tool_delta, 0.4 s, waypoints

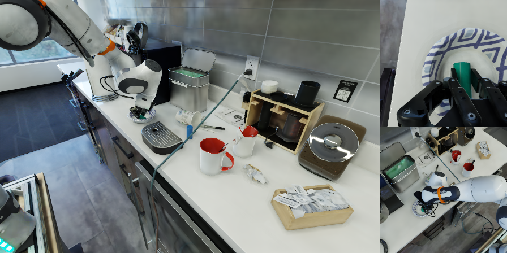R -262 484 865, -35 87 36, 71 0 70, 27. Camera 511, 0 54 84, 100 -1 0

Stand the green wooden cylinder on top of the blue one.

R523498459500500500473
